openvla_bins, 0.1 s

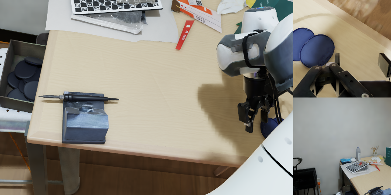R 324 81 1039, 13 87 47, -78 38 -49, 65. Camera 867, 26 -51 -82

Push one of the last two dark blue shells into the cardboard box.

138 133 129 127 131 133 204
